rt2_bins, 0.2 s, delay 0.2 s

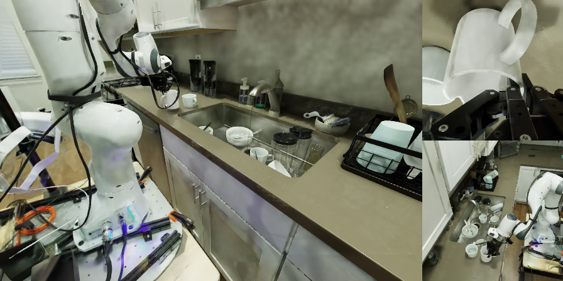R 403 476 101, 36 38 -85, -72 69 0, 9. Camera -21 -494 348, 54 68 -49, 78 -63 -1

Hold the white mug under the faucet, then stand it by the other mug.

0 128 128 124 128 128 128 254
